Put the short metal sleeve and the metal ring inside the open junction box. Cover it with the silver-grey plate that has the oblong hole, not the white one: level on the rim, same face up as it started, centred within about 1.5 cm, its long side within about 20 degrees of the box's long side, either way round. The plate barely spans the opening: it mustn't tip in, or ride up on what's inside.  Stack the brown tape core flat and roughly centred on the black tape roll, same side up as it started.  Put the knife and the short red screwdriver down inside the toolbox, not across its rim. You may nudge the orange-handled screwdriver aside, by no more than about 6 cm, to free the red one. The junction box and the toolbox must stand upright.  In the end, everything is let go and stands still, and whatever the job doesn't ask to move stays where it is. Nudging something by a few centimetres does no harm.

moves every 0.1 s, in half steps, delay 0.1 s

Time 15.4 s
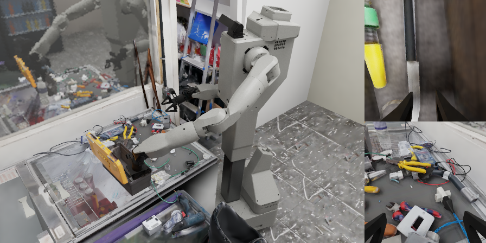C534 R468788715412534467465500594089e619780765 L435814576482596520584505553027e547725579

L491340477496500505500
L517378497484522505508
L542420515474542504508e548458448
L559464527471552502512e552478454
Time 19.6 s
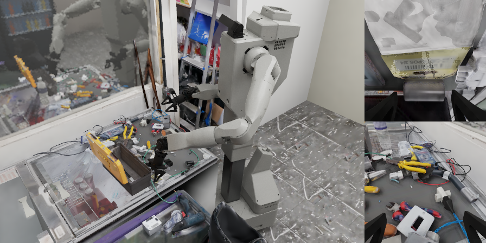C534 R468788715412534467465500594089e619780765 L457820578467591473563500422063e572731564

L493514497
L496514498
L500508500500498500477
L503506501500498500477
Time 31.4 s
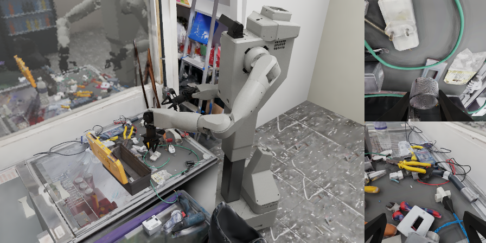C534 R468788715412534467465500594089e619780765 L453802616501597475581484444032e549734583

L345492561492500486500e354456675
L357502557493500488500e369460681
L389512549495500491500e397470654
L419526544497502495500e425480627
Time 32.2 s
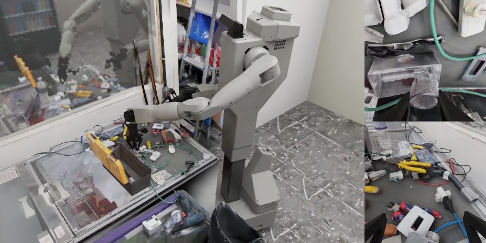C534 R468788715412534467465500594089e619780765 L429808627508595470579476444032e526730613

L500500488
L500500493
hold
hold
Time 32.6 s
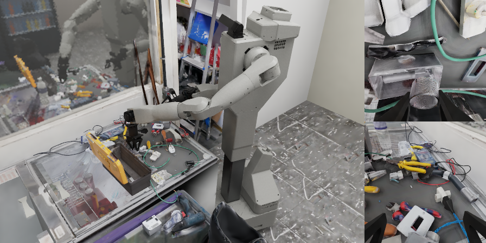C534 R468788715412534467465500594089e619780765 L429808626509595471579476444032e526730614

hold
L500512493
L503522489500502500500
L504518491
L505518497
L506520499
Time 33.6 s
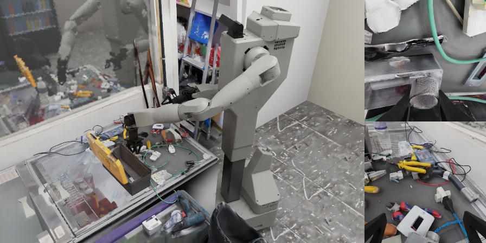C534 R468788715412534467465500594089e619780765 L430814622508595471579476444032e527731614

L506516499
L505510501499502498514
L504504500499502498507
hold
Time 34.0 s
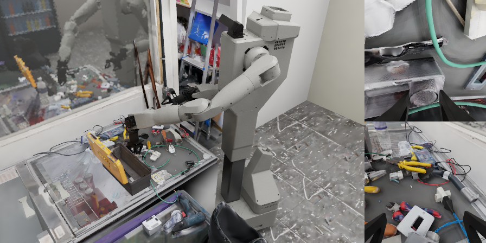C534 R468788715412534467465500594089e619780765 L431816622508595471579476444038e527732614

hold
hold
hold
L499484498
L497464495
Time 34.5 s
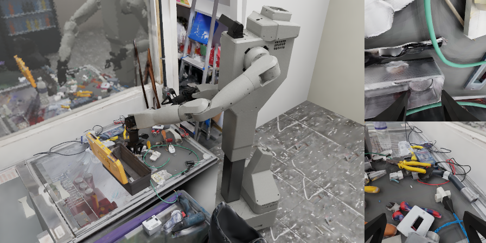C534 R468788715412534467465500594089e619780765 L431816622509595470579475444040e528732613

L517432497500508512505
L537408499499516522505
L588428468497528537517e611474297
L633454442494538548515e661482269
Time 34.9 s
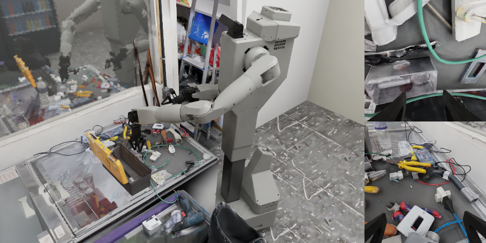C534 R468788715412534467465500594089e619780765 L434808625502595470576479439046e531730604

L654480414494542553512e697486266
L673496388494546555505e729488265
L661528388495544550500e719502301
L643554389496540544500e704512336
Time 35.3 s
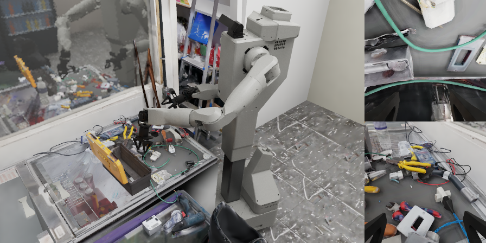C534 R468788715412534467465500594089e619780765 L441804617484593468572489431059e544729585

L619564407498532536500e672520374
L594572424499524526500e636526412
L573566446500516516500e601526446
L549556465500508504500e558522476
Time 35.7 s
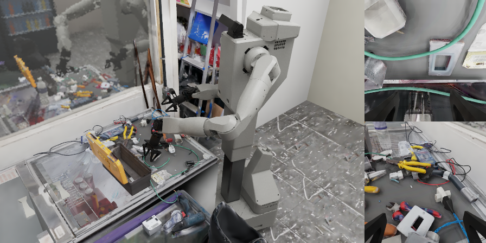C534 R468788715412534467465500594089e619780765 L452811606465589471562499422060e560731571

L521532485
L494506509
L483488510
L489490505
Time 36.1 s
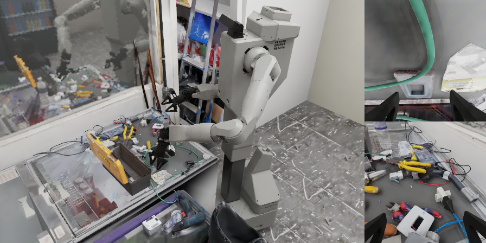C534 R468788715412534467465500594089e619780765 L459819601465589471561498421060e568734568

L496494500
L496496500
L497496499
L496496500
L497496499
hold
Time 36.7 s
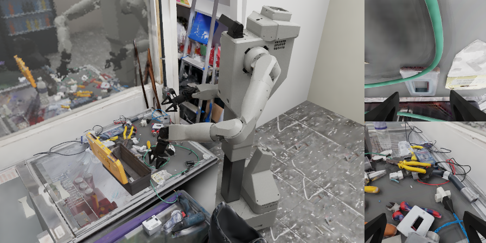C534 R468788715412534467465500594089e619780765 L458819602464589471561499421060e567734568

hold
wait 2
L487512494500498500500
L477522488
L476526487500496500500
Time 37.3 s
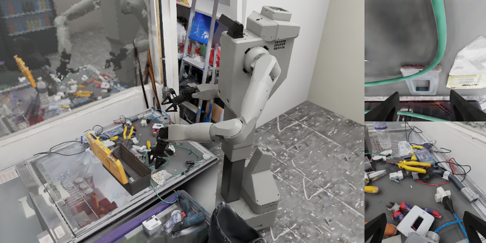C534 R468788715412534467465500594089e619780765 L456819601464589471562499421060e567734569

L486518497
L492516498
L492516495
L493518492
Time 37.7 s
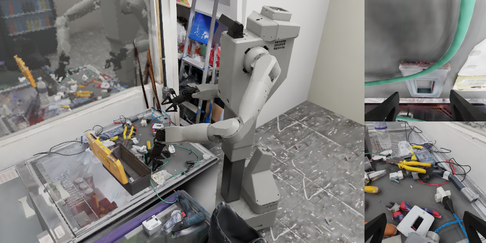C534 R468788715412534467465500594089e619780765 L452822599464588471563500422060e564735571

L497518495
L505516501
L511516507
L513518506
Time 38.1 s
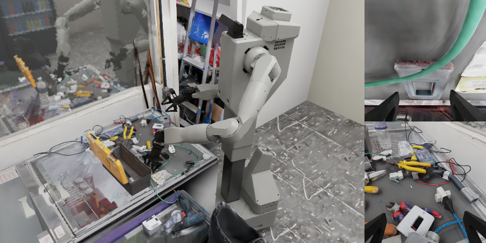C534 R468788715412534467465500594089e619780765 L451823598464588470563500422060e563736572

L515518505e512516504
L512514504e511514503
L512514504
L507508503499500498480
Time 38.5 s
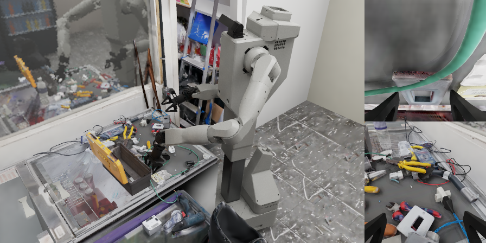C534 R468788715412534467465500594089e619780765 L452825598464588470563500422060e564738573

L504504502500500500480
L503504501500500500489
L503504501500500500494
L503502501500500500494
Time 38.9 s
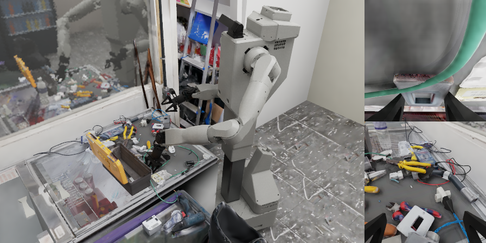C534 R468788715412534467465500594089e619780765 L452825599464588470563500422046e564738573

L503502501500500500494
L503502501500500500504
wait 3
L495496496
L489492493
L483490484
L479492477
L480494475
L482494478
L488494488
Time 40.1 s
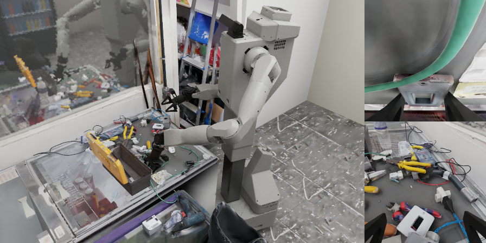C534 R468788715412534467465500594089e619780765 L450825595464588470563499422046e564738573

L492494495
L495496499
L495496499
L497496499
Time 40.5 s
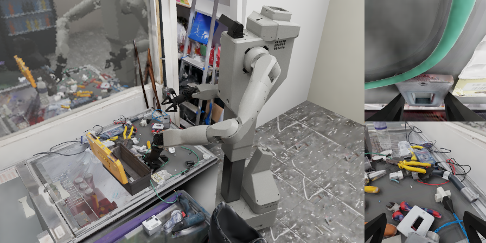C534 R468788715412534467465500594089e619780765 L450825594464588470563499422046e563737573

L497496499
L497496499
hold
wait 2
L502492496498500501500
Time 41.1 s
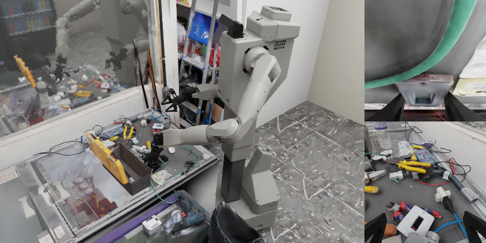C534 R468788715412534467465500594089e619780765 L450825595464589470563499422046e563737573

L505486492496500505500
L504478488494500506500
L506476491494500506500
L520476495497500502500
L531478509501500497500
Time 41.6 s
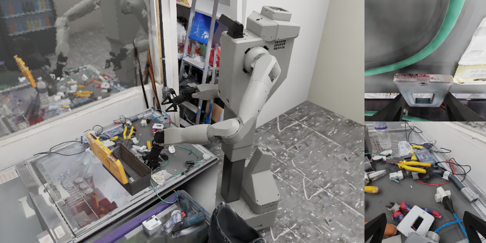C534 R468788715412534467465500594089e619780765 L450821595461586468562500422046e565736571

L546468530504500495500
L558458545504500495500
L542436568503518498500
L522424583499536498500
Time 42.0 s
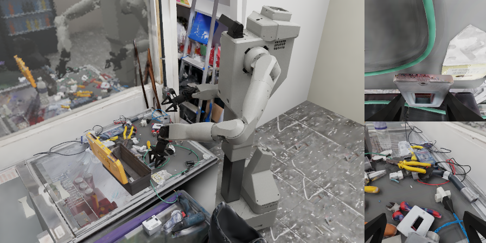C534 R468788715412534467465500594089e619780765 L459814602463588470561498420046e569733567

L485440575496550500500
L457462561495556503500e479484504
L445480548494558501500e472490512
L449492550493558500500
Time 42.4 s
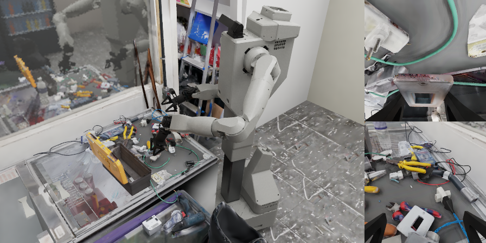C534 R468788715412534467465500594089e619780765 L455803615454587483529497404046e567728565

L442492547493558500500
L430486543491560501500
L414482529492556502500
L401478518493550504500e436474537
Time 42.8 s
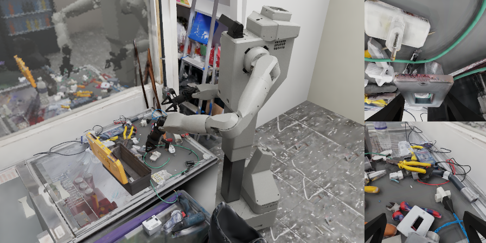C534 R468788715412534467465500594089e619780765 L445805625453588501485494401046e559725568

L408488507493540504500e441484541
L424506506494534501500
L458526507497520499500
L478534502496508500500e488526526
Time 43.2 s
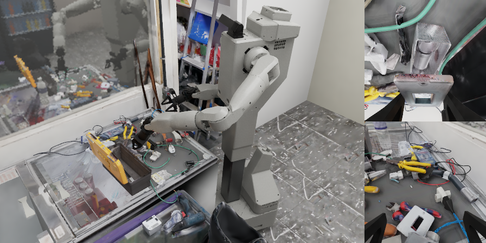C534 R468788715412534467465500594089e619780765 L429803626453587512459490409046e548721575

L494528506e504538518
L509538506
L513536499
L508524498
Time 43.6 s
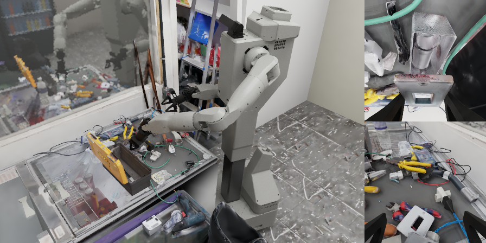C534 R468788715412534467465500594089e619780765 L426806628452587513456489411046e546724579

L503512498
L502506499e507514503
L500502500e505512501
hold
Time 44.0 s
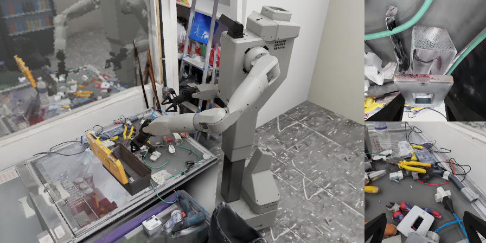C534 R468788715412534467465500594089e619780765 L427808627452587513456489411046e547726579

L504508500
L504510500
L503506501
hold
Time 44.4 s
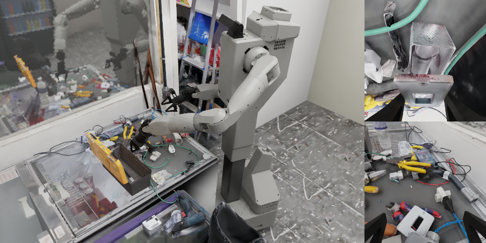C534 R468788715412534467465500594089e619780765 L427808627452587512456489411046e547726579

hold
hold
hold
L497508499
L496516498
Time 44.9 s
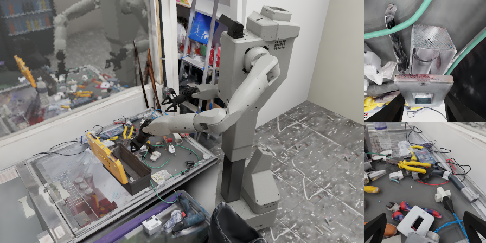C534 R468788715412534467465500594089e619780765 L427809627453587513456489411046e547727579

L496518498
L498516501
L499514505
L499514505e503520510
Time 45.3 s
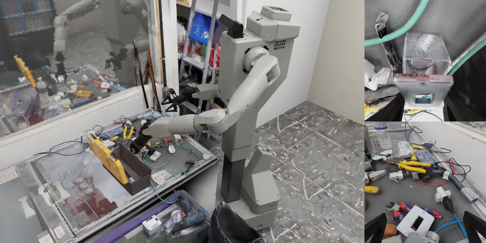C534 R468788715412534467465500594089e619780765 L426812626453587512457489410046e547728580

L498516501e506522510
L503518501
L502510503500500500517
L499502503500500500517
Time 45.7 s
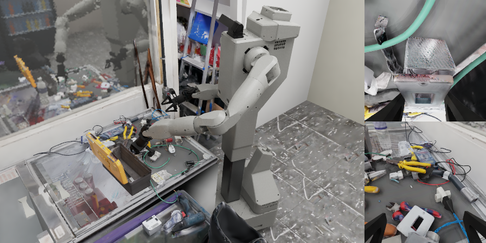C534 R468788715412534467465500594089e619780765 L426814626452587513457490410048e547730581

L498500501500500500513
hold
hold
hold
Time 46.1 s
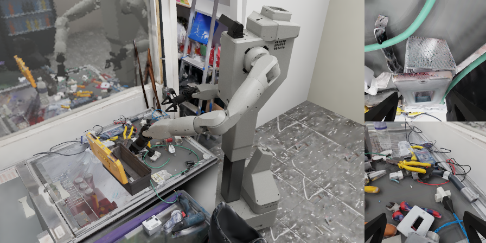C534 R468788715412534467465500594089e619780765 L426814626452587513457490410062e547731582

L498486497
L496470493
L502448496503486498500
L506428506507470496500
L525440518512456493500
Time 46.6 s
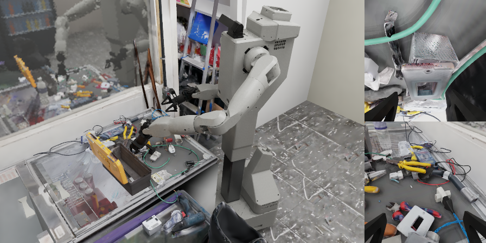C534 R468788715412534467465500594089e619780765 L427809627453588510463491407062e548731581

L550474528513450490500e528532497
L582514546517448485496e534542498
L597526551516444481500
L593514553517440485493
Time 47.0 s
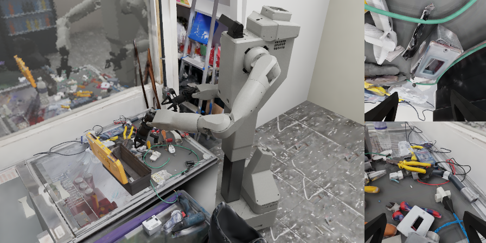C534 R468788715412534467465500594089e619780765 L433801631456590501495498400060e552736581

L592504554518436487500
L599510559518438484495
L595512559518440484500e530542515
L587516555516446488494e525536515
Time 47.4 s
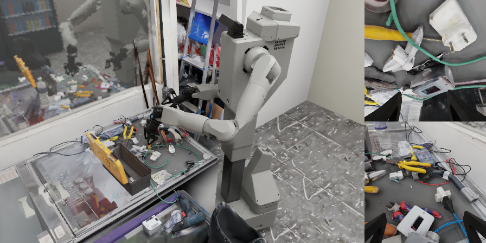C534 R468788715412534467465500594089e619780765 L449801638465593492539506408053e559746584

L578508548513448490500
L575502550514448489495
L578504551514448489500
L579506553514448489495
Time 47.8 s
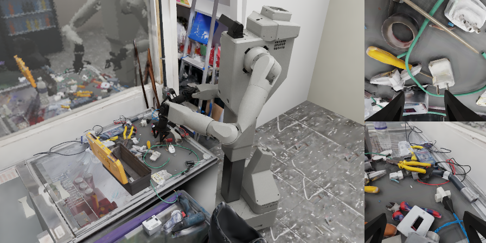C534 R468788715412534467465500594089e619780765 L465803646476596488572509431046e564753587

L581508552514446489500
L578506551514446489494e516514504
L577506549514448489500e513504494
L573498542513448490494
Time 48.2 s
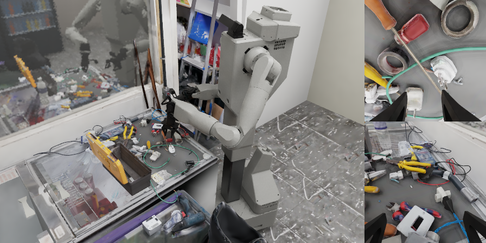C534 R468788715412534467465500594089e619780765 L481805657488599491593508465039e569760591

L567494537512446493500
L564502536512450493500
L570514537513456490500e522508494
L557530528508466490500e526514501
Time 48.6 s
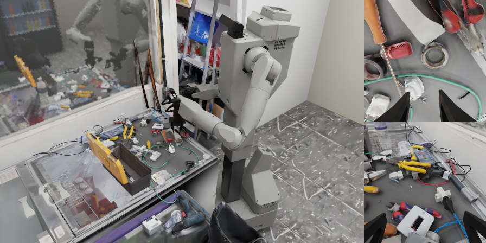C534 R468788715412534467465500594089e619780765 L493804665496600497600504502034e572762592

L540538516505474492500
L512534504503486501500
L517546508502494496500e533532527
L517538513
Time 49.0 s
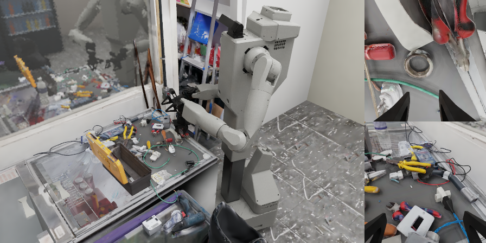C534 R468788715412534467465500594089e619780765 L498810666499600499598501517034e579767594

L506522506
L500510500
L496506498
hold
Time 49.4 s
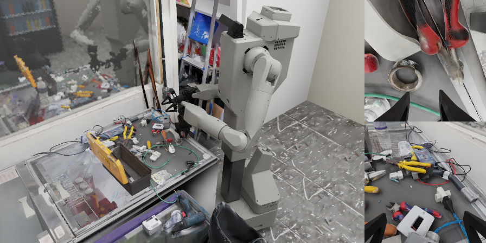C534 R468788715412534467465500594089e619780765 L501815667501600499599499517034e581769596

hold
hold
hold
hold
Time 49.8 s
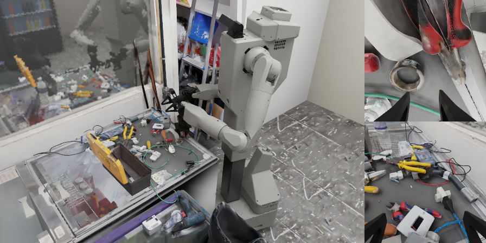C534 R468788715412534467465500594089e619780765 L500815667501600499599499517034e581769596

hold
L497514502
L493528504
L495532508
L502520508
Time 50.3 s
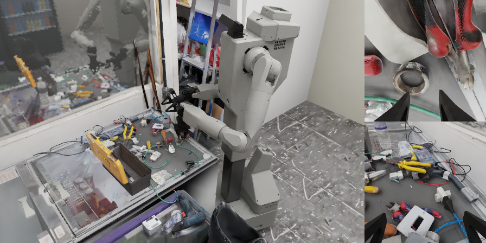C534 R468788715412534467465500594089e619780765 L499818667500600499599500517034e581770597

L502514503
L500514500
L503518501
L504520502
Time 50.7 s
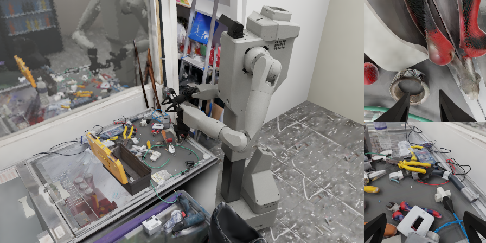C534 R468788715412534467465500594089e619780765 L499821668500600499599500517034e582771599

L504518502e515514517
L503516501e516514518
L504512502
L504508502500500500472
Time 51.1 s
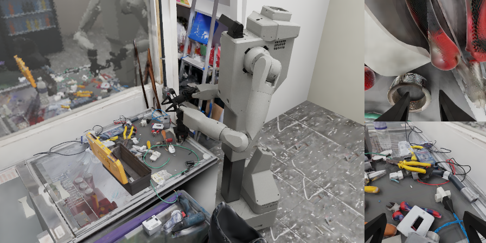C534 R468788715412534467465500594089e619780765 L499823668500600500598500517034e584773601

L500502500498500501472
L500502500498500501485
hold
hold
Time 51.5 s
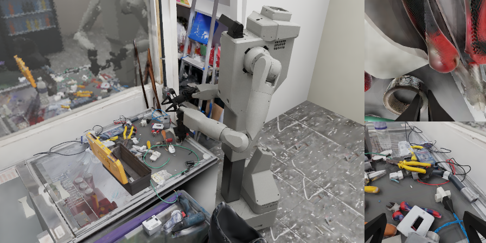C534 R468788715412534467465500594089e619780765 L499824668500600500598500517009e585774602

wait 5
L501482497
L501464495
L501424495
L489384493
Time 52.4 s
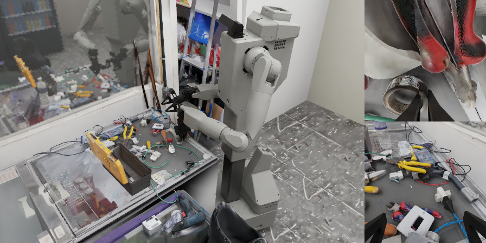C534 R468788715412534467465500594089e619780765 L501821670502600500599498517009e583772601

L436394480
L388416465
L359456461e398448506
L354484467e410464529
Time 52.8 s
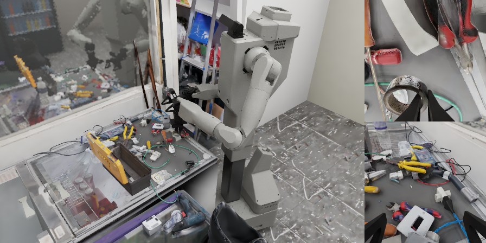C534 R468788715412534467465500594089e619780765 L490806666501600500599499517009e571764595

L385504484
L419518491
L461532498
L488536503
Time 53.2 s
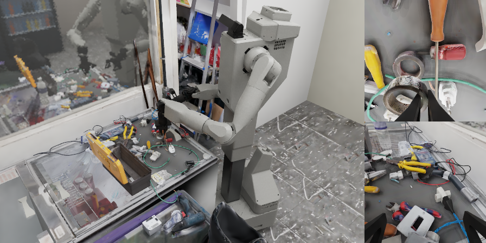C534 R468788715412534467465500594089e619780765 L468807661499600499598501517009e559760601

L498528501e498498501
L504522502e498496497
L501512497
L494504494
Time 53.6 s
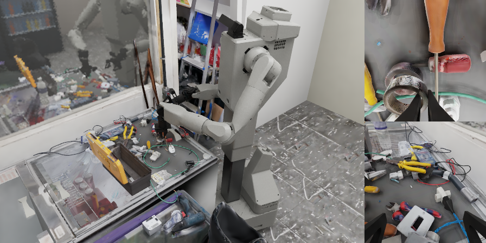C534 R468788715412534467465500594089e619780765 L469814663501600499599499516009e559761603

L495500496
hold
L500496496
L500496496
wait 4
L497510499
L495516499
L496520498
